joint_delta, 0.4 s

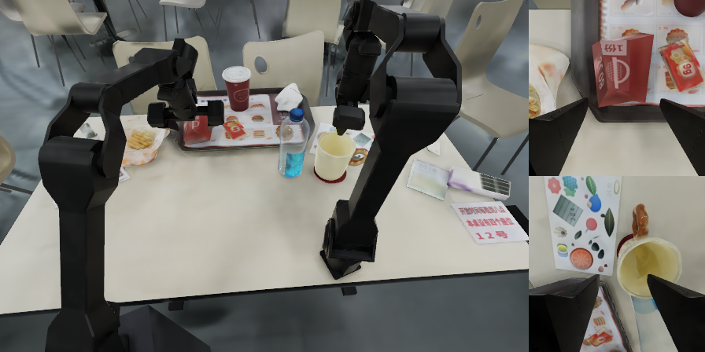R joints -28 94 82 -77 0 97, 259 -366 138, 1 0 -100, -82 57 0, 55. L joints -31 133 118 -55 -4 -12, 462 -34 72, 33 -12 -94, -32 -95 0, 85. Camera -126 -2 547, 58 -24 -78, -38 -92 0

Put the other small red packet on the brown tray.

R493508511497501501501 L501496497500501501501
